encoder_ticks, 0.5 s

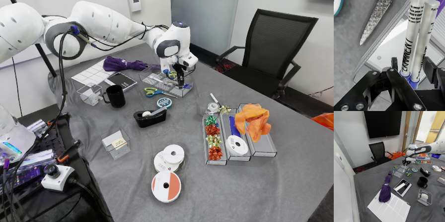R joints -4 72 -2 -49 10 124 21, 800 -44 38, 7 10 -99, 53 84 12, 43. Camera 268 -724 632, 39 62 -68, 82 -57 -6
2006,2869,2022,1494,2161,3459,2285,43

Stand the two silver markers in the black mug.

2007,2887,2021,1512,2160,3476,2284,44
